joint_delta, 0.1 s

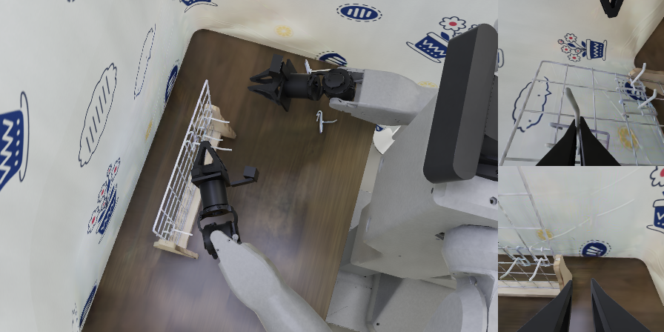R joints 31 -5 -1 125 -7 -25 -1, 444 -223 271, 93 6 -38, 4 -100 -4, 20. L joints 3 28 -33 -103 -55 -28 7, 502 -34 309, 45 -89 -6, -17 -3 -98, 3. Camera 311 264 1431, 7 -24 -97, -96 -28 0

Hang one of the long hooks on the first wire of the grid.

L500500500500500500499516
